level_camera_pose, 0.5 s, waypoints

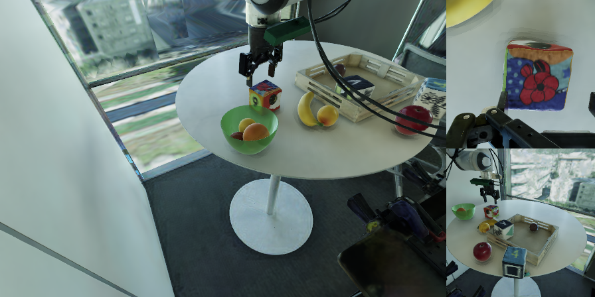R 90 342 622, 0 100 -1, -82 0 -57, 88. Camera 444, -6 71 70, 100 8 0
R522586405500600499418500443088

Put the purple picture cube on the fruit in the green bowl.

R526590405500600500414500449088
